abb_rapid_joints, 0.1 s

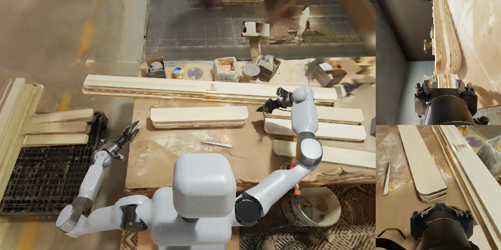R joints -147 -34 103 42 47 1 -80, 607 -422 114, 20 54 -82, 94 -34 1, 0. L joints 68 -28 -17 -89 41 -32 -20, 544 310 81, 78 -62 -7, -5 5 -100, 66. Camera -83 0 1254, 47 0 -88, -1 -100 -1
T_ROB_R: MoveAbsJ [-146.8,-34.3,103.3,41.6,47.0,1.0,-80.5], vmax, fine, tool0;
T_ROB_R: g_MoveTo 0.0;
T_ROB_L: MoveAbsJ [67.6,-27.8,-16.9,-88.6,40.9,-31.8,-19.8], vmax, fine, tool0;
T_ROB_L: g_MoveTo 66.2;

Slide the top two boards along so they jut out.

T_ROB_R: MoveAbsJ [-149.0,-34.0,103.2,45.1,47.5,0.1,-76.6], vmax, fine, tool0;
T_ROB_L: g_MoveTo 66.1;
